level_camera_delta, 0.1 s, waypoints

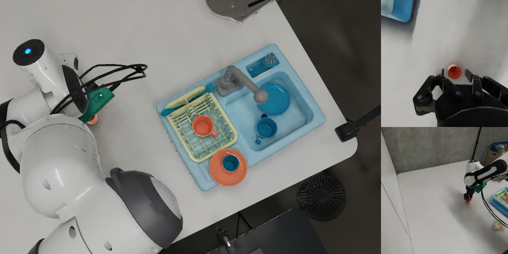R -286 1045 293, 11 99 -11, -70 0 -72, 67. Camera 1097, 0 97 24, 100 0 0

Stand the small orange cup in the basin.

R499510502503500501499
